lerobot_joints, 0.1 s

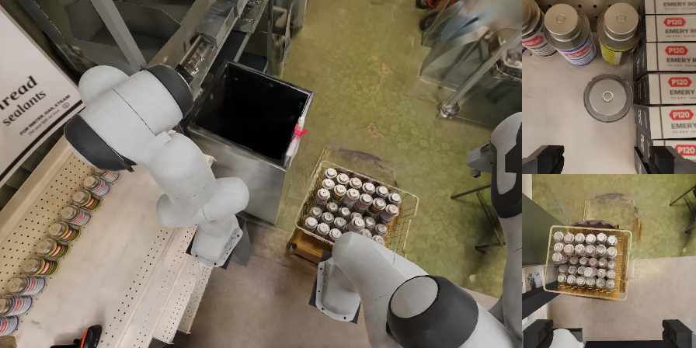R joints -11 -36 -18 -139 -11 104 23, 311 -454 429, 0 0 -100, -1 -100 0, 78. L joints 35 0 32 -155 7 161 16, 164 642 151, -1 11 -99, 100 -1 -1, 61. Camera -137 25 1029, 37 14 -92, 36 -93 0
{"right_j1.pos": -10.9, "right_j2.pos": -36.1, "right_j3.pos": -18.2, "right_j4.pos": -139.0, "right_j5.pos": -11.2, "right_j6.pos": 104.1, "right_j7.pos": 22.8, "right_grip.pos": 100, "left_j1.pos": 35.3, "left_j2.pos": 0.5, "left_j3.pos": 32.0, "left_j4.pos": -155.4, "left_j5.pos": 7.5, "left_j6.pos": 161.3, "left_j7.pos": 15.7, "left_grip.pos": 78}

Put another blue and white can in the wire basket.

{"right_j1.pos": -10.9, "right_j2.pos": -36.1, "right_j3.pos": -18.2, "right_j4.pos": -139.0, "right_j5.pos": -11.2, "right_j6.pos": 104.1, "right_j7.pos": 22.8, "right_grip.pos": 100, "left_j1.pos": 35.4, "left_j2.pos": 2.2, "left_j3.pos": 32.0, "left_j4.pos": -154.4, "left_j5.pos": 3.8, "left_j6.pos": 162.0, "left_j7.pos": 19.0, "left_grip.pos": 80}
